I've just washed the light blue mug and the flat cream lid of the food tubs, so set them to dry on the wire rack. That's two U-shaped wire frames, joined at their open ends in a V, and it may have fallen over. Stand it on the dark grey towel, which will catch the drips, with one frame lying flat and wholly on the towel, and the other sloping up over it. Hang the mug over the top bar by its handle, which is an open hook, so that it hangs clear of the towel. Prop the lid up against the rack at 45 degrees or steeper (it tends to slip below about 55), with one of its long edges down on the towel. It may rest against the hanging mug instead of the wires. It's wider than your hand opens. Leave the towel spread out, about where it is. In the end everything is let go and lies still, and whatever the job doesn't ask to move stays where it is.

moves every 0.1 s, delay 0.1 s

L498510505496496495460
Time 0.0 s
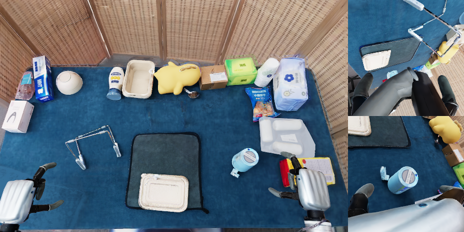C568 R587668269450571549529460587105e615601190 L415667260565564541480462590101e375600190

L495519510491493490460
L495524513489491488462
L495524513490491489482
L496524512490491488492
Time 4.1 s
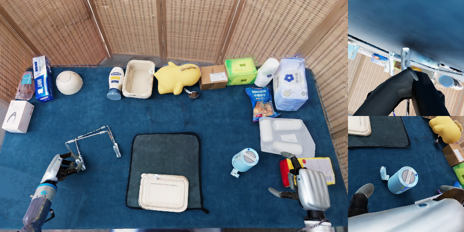C568 R587668269450571549529460587105e615601190 L415705283578543545440534572009e381611214

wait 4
L500490500
L501480500
L514478501501502500496
L527481502501505500496
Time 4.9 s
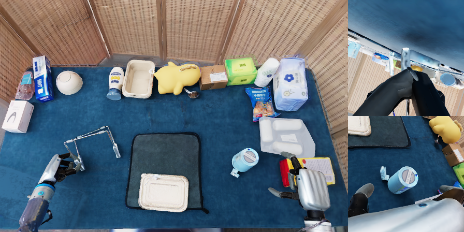C568 R587668269450571549529460587105e615601190 L416700283578544544440534573009e381608215

L531486500501505499496
L530489501501505500496
L532493501501506500496
L539494500501507499496
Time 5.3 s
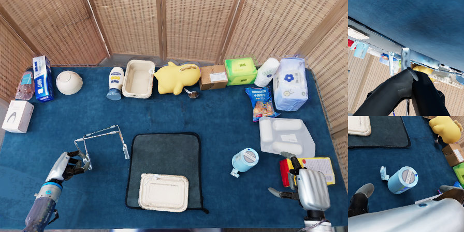C568 R587668269450571549529460587105e615601190 L429696283582543537447534578009e383607219

L539496499500507500496
L539497499500506500496
L539497499500506499496
L539498499501507499496
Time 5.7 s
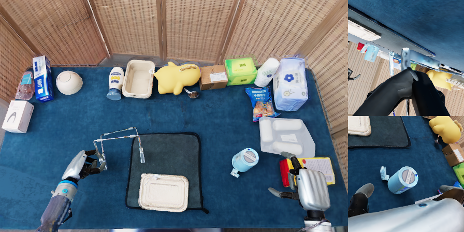C568 R587668269450571549529460587105e615601190 L444695282585544529454534582009e387610225

L539499500501507499496
L539499500500507499496
L538499500500506499496
L538499501501506499496
